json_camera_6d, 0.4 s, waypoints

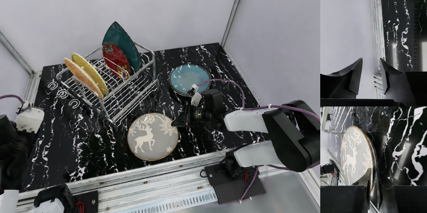R 65 71 757, -80 2 60, 59 15 79, 6. L -461 116 549, -57 -20 80, 74 31 60, 36. Camera 716, 0 -57 -82
{"right": {"position": [0.065, 0.071, 0.757], "rotation": [0.070, -0.988, 0.135, 0.594, 0.150, 0.791], "gripper": 0.006}, "left": {"position": [-0.461, 0.116, 0.549], "rotation": [0.372, -0.928, 0.028, 0.736, 0.313, 0.600], "gripper": 0.036}}

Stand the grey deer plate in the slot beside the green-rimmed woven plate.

{"right": {"position": [0.067, 0.043, 0.720], "rotation": [0.018, -0.998, 0.054, 0.657, 0.053, 0.752], "gripper": 0.000}, "left": {"position": [-0.461, 0.116, 0.549], "rotation": [0.373, -0.928, 0.027, 0.737, 0.313, 0.599], "gripper": 0.036}}
